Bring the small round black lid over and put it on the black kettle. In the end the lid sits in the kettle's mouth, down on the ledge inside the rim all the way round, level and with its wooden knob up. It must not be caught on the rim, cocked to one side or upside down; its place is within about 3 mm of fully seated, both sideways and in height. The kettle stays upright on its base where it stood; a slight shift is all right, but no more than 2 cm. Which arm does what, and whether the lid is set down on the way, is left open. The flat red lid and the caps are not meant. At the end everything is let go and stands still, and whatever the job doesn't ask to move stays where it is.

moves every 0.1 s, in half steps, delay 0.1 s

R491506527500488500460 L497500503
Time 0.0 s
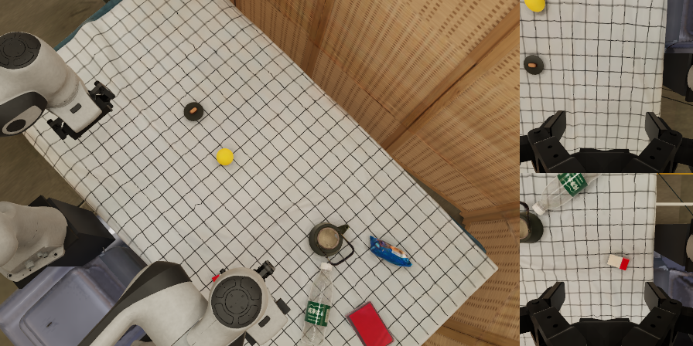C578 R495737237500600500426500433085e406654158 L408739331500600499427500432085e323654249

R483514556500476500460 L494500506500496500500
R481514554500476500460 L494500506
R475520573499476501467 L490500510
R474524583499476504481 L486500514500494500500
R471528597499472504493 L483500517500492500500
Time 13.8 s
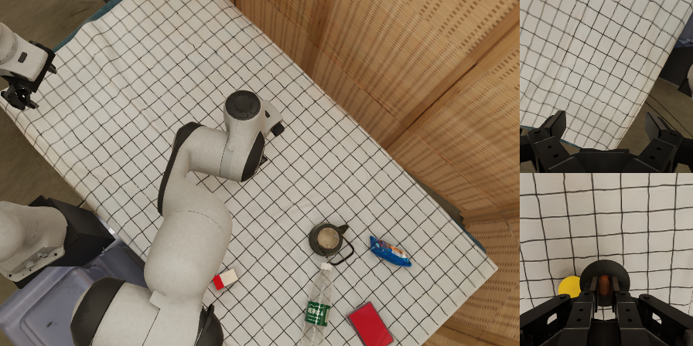C578 R497783323502600497563497422013e463664225 L377739351501600499463500407085e327654244

R551492427506498503490
R538494440506498503490
R541492437506498503490
R541492434506498503490
R549492428506498503490
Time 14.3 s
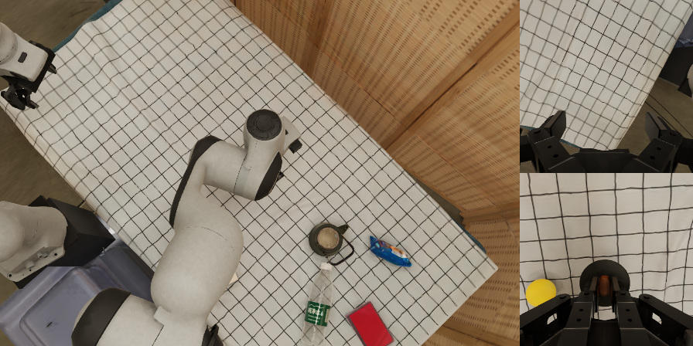C578 R507783313501600497563497422013e464661220 L377739351501600499463500407085e327654244

R538492440506498503490
R541492437506498503490
R542492435506498503490
R548494430506498503490
R537494444506500503490
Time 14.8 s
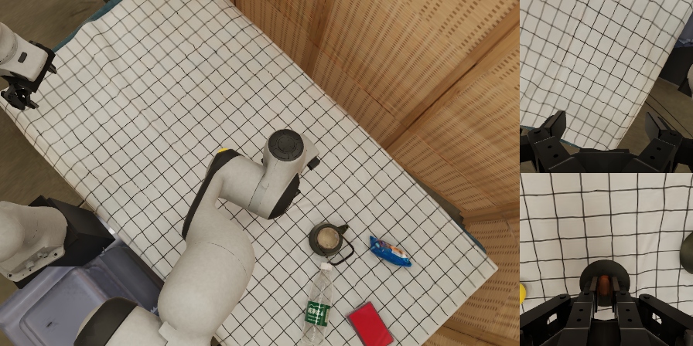C578 R517783302501600497563497423013e465660216 L377739351501600499463500407085e327654244

R540494441506500503490
R542492438507498501490
R548492432507498501490
R555492425507498501490
R558492422507498501490
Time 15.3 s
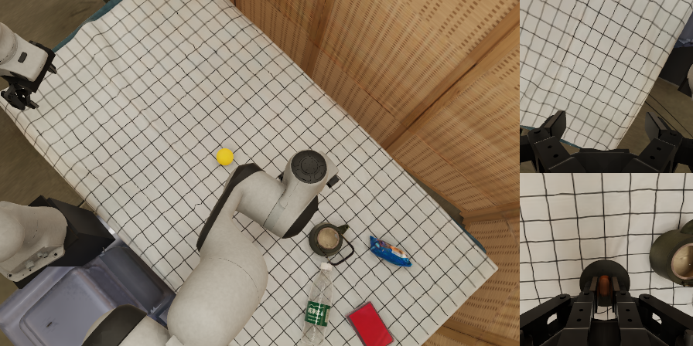C578 R528783291501600497563497423013e467659212 L377739351501600499463500407085e327654244

R547492434507498501490
R545494435507500501490
R547496437507500501490
R531496453506498500490
R531498453506498500490
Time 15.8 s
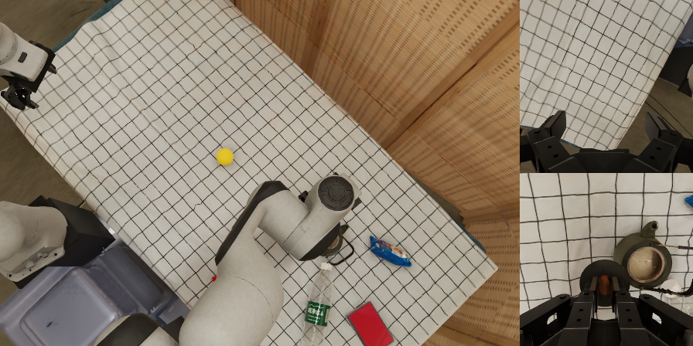C578 R540783279501600497563497422013e469658208 L377739351501600499463500407085e327654244

R529500458507498501490
R522502466507498501490
R520506467507498501490
R518508473507498501490
R515512476507498501490
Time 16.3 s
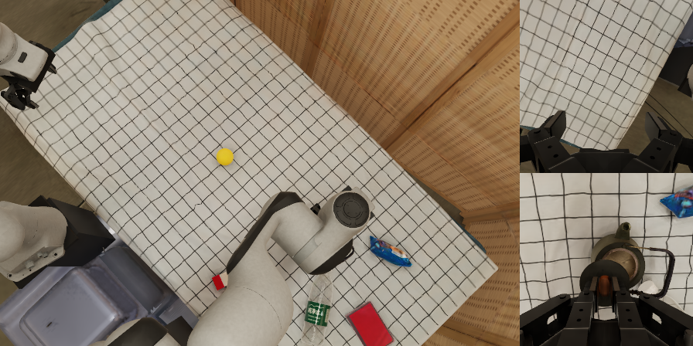C578 R546784272501600497563497423013e471658206 L377739351501600499463500407085e327654244

R511510483507500501490
R508514488507500501490
R507518493507498501490
R507520493507498501490
R507522493506498503490
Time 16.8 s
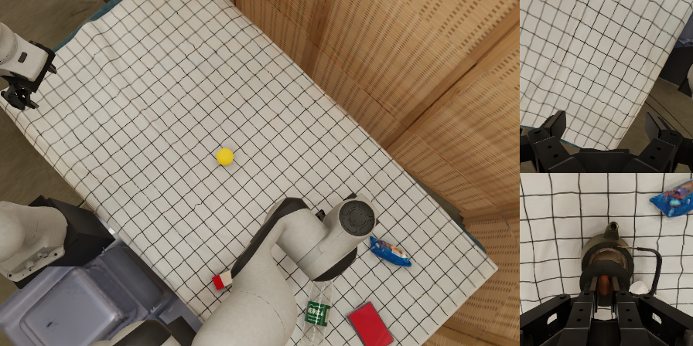C578 R549784268501600497563497423013e471658205 L377739351501600499463500407085e327654244

R506524494506498503490
R504524496507498501490
R504520498507498501490
R503516500507498501490
R503512500506498500490
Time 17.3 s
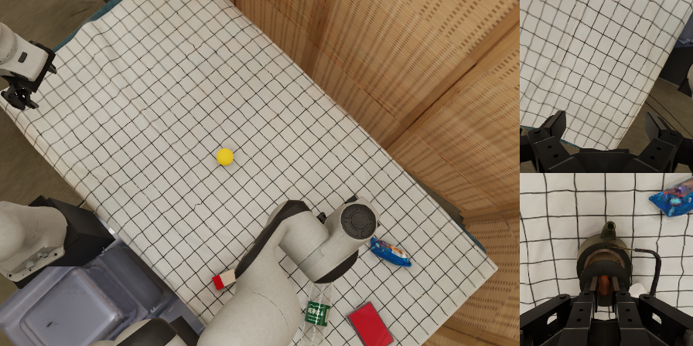C578 R550787267500600497563497423013e473659205 L377739351501600499463500407085e327654244

R501508501506500500490
R501506501
R501506501
R500508500
R497506500
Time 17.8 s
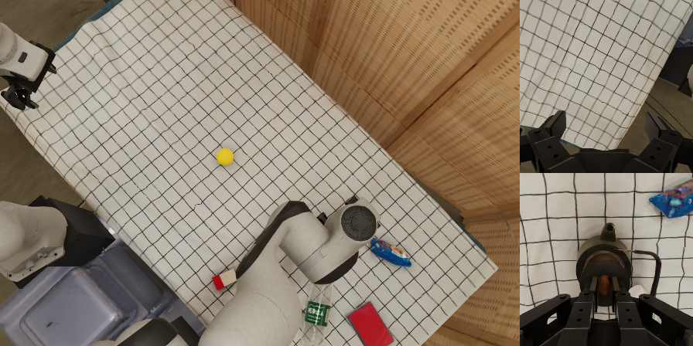C578 R550787267501600498563498423013e473660205 L377739351501600499463500407085e327654244

R497504500
hold
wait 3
R500508503
R500514503
R502520504
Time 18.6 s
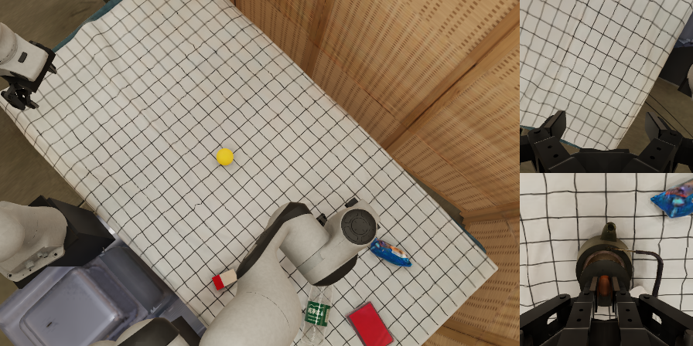C578 R550788267500600500563499423013e473660206 L377739351501600499463500407085e327654244

R500520503
R503520503
R503520503
R504516501
R504514501
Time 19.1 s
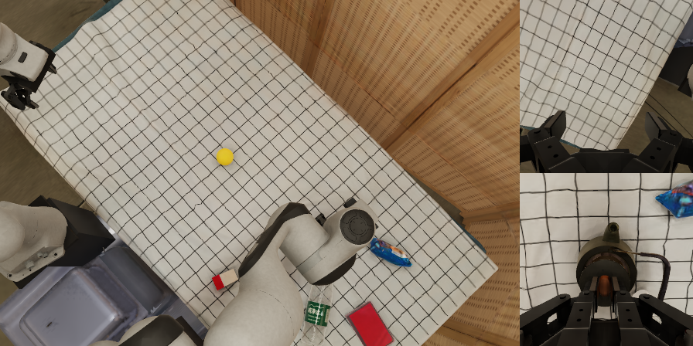C578 R549792268500600500563500423013e475661206 L377739351501600499463500407085e327654244

R504512501
R506510500
R506508500
R506504500
R504502501
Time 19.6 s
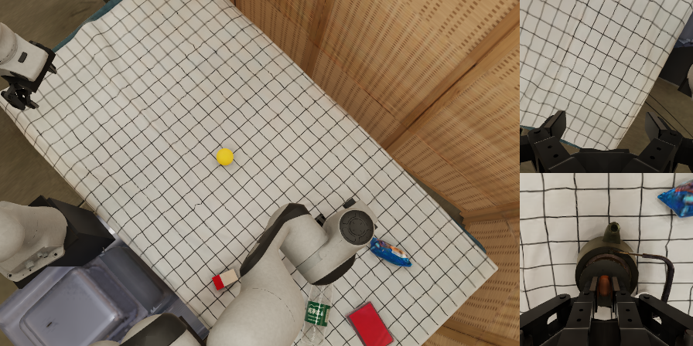C578 R549793268500600500563500423013e476662207 L377739351501600499463500407085e327654244

R504502501
R504502501
R506502500
R506502500
R506500500
R506500500
R504500501
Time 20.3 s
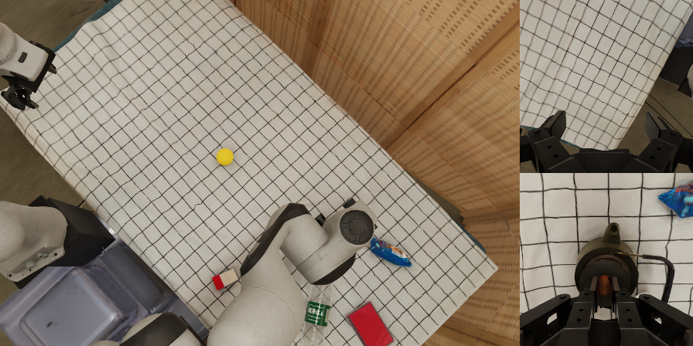C578 R550794268500600500563500423013e476662207 L377739351501600499463500407085e327654244

hold
hold
hold
hold
hold
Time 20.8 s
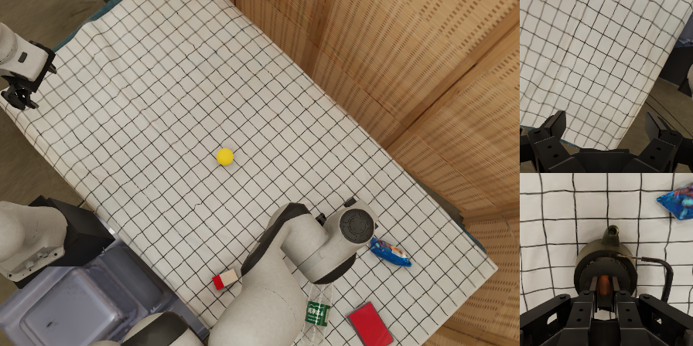C578 R550794268501600500563499423013e476662207 L377739351501600499463500407085e327654244

R499500499
R499502499
R499504499
R499506499
R499506499
R500506497
R501506499
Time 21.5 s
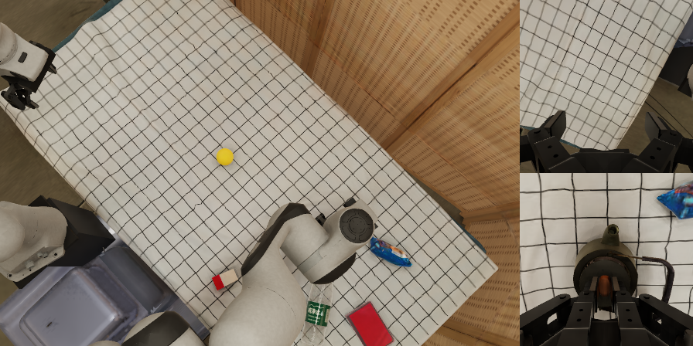C578 R550794268500600499563499423013e476662207 L377739351501600499463500407085e327654244

R501506499
R501508499
R501510499
R500510500
R500512500
R500510500
R500508500
R500504500
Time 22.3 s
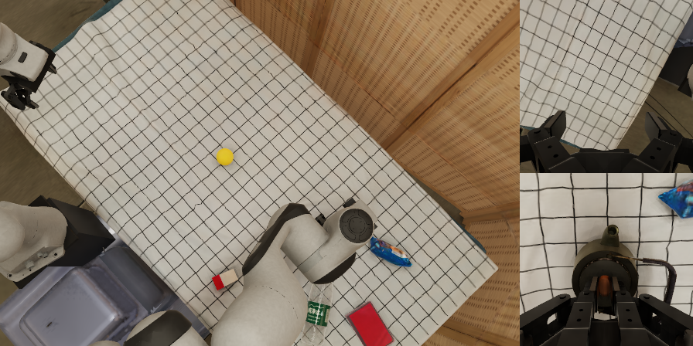C578 R550796268500600499563499423013e477663208 L377739351501600499463500407085e327654244

R503502500
R503502500
R501504499
R500508500
R500508500
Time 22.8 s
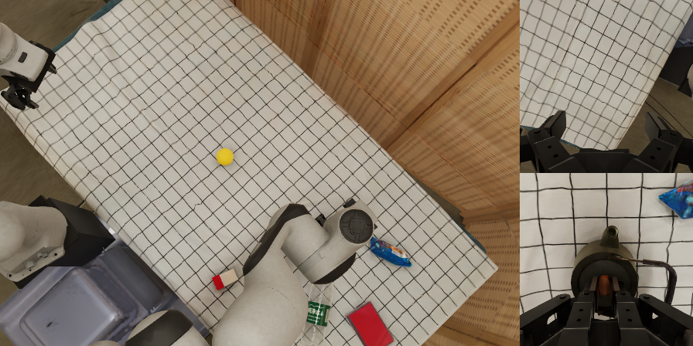C578 R550796268500600499563499423013e477663208 L377739351501600499463500407085e327654244

R500508500
R499506499
R499506499
R499506499500498500523
R499506499500498500523
R499506499500500500523
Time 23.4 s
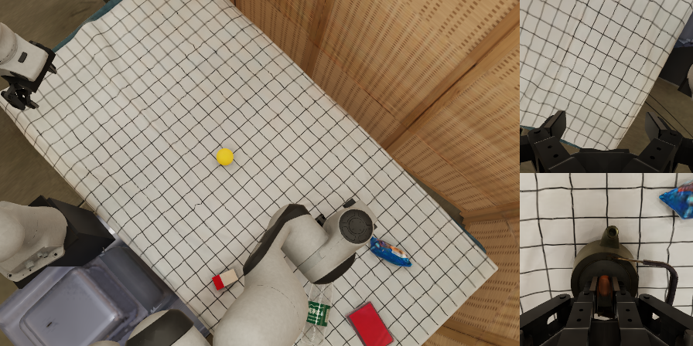C578 R550797268500600499563499423018e478663208 L377739351501600499463500407085e327654244

R499506499500500500514
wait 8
R499482499
R499466499
R499434499
R499402499
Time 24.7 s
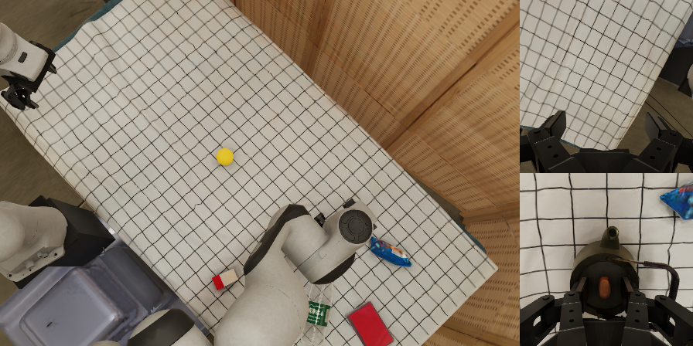C578 R551797268501600500563499423036e477663208 L377739351501600499463500407085e327654244

R496380499
R493370499
R486388500
R482410502503500506500
R480444503504500507500
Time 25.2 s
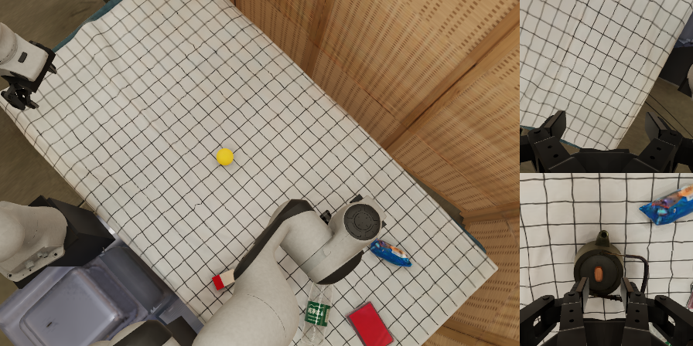C578 R553781267504600498563496423036e471658205 L377739351501600499463500407085e327654244

R482468505504500510500
R482482505504498510500
R482486505504498510500
R483484506504498510500
R483484506506498508500
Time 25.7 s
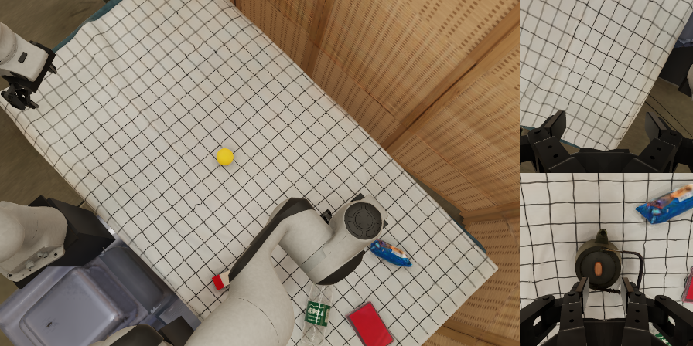C578 R552777267503600498563496422036e468656204 L377739351501600499463500407085e327654244

R489484506504498507500
R494484503
R497488500
R499494499
hold
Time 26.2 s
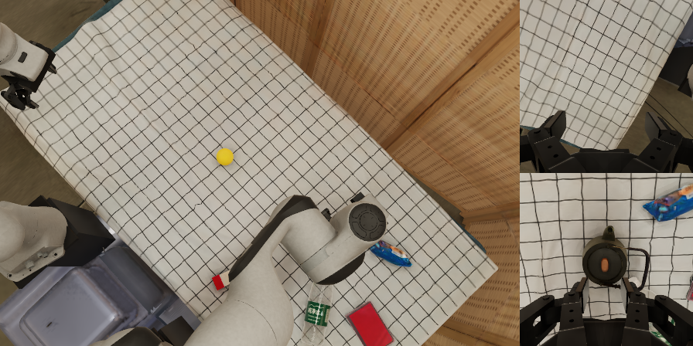C578 R550775268500600500564500423036e468656203 L377739351501600499463500407085e327654244

hold
hold
hold
hold
hold
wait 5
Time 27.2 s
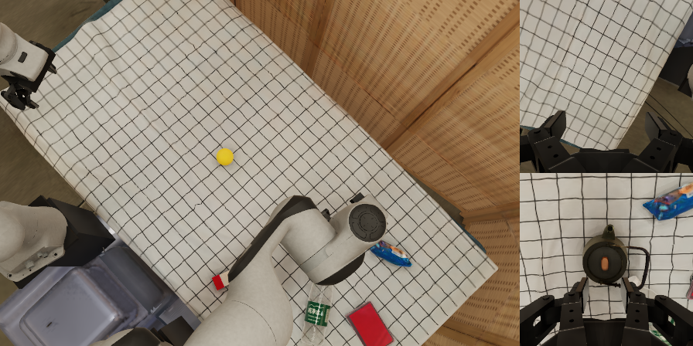C578 R550775268500600500564500423036e468656203 L377739351501600499463500407085e327654244

hold
hold
hold
hold
hold
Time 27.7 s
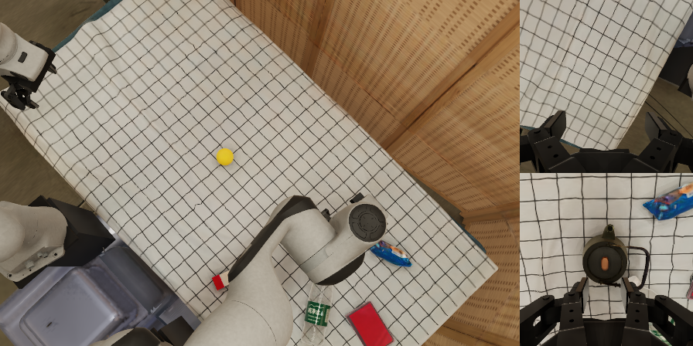C578 R550775268500600499564500423036e468656203 L377739351501600499463500407085e327654244

hold
hold
hold
hold
hold
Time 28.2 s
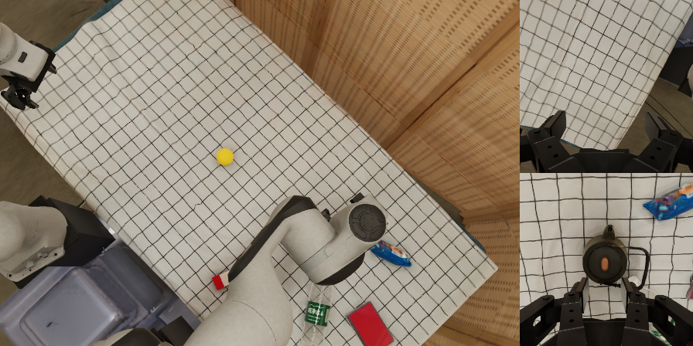C578 R550775268500600500564500423036e468656203 L377739351501600499463500407085e327654244

done
